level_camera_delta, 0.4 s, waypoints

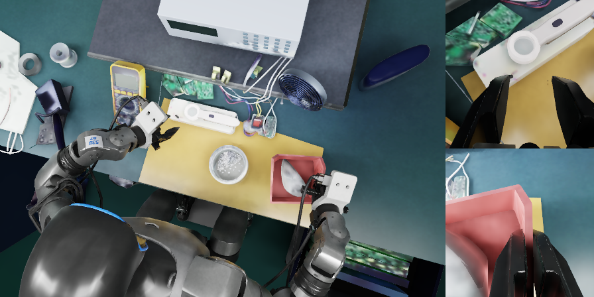R 161 755 -5, 3 73 68, 95 18 -24, 5. L -203 767 132, 54 74 40, 63 -4 -78, 36. Camera 876, -9 99 9, 100 9 0

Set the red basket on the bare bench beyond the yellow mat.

R617535435497560500495 L581507461495531499500
